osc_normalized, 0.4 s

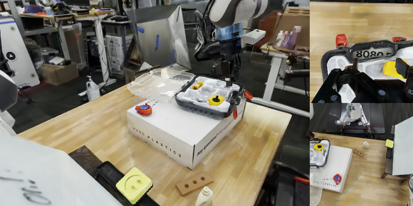R 403 -310 215, -23 2 -97, 11 99 -1, 72. Camera 276 455 538, 47 -73 -50, -85 -53 -3

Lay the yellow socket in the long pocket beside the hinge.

[0.103, 0.138, 0.017, -0.014, -0.134, -0.027, -0.80]
